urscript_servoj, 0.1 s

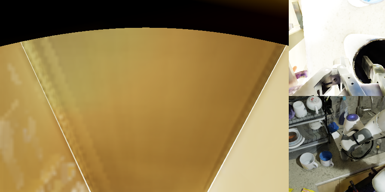R joints 1 -16 -2 -162 -4 152 106, 383 -4 309, 8 -2 -100, 97 -24 8, 35. Camera 531 805 1510, -12 -76 -64, -99 15 0
servoj([0.0216, -0.2759, -0.0354, -2.8338, -0.0637, 2.6467, 1.8499])
rq_move(154)

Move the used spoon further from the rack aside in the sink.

servoj([0.0079, -0.3750, -0.0959, -2.7825, -0.0776, 2.4670, 1.7049])
